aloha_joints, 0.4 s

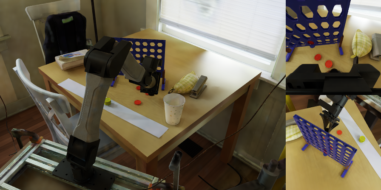R joints -8 120 69 14 -12 -9, 515 -44 37, 79 10 -60, 12 -99 0, 28. Camera -405 -364 726, 75 30 -59, 37 -93 0
[-0.139, 2.102, 1.199, 0.243, -0.208, -0.163, 0.38]

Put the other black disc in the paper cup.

[-0.176, 1.948, 1.506, -0.324, -0.118, -0.078, 0.16]
